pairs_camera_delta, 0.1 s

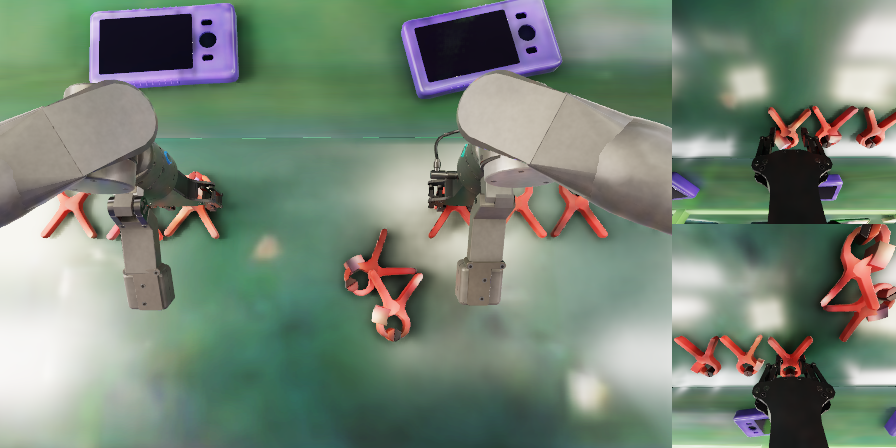R 155 -26 684, 2 18 98, -100 0 2, 31. L -189 -27 690, 2 16 99, -100 -1 2, 47. Camera 696, -1 -16 -99

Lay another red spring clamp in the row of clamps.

R: position x=+2 y=+0 z=+7 rotation rx=+0.0 ry=+0.1 rz=-0.1 grip=-13 | L: position x=+0 y=+0 z=+0 grip=+1
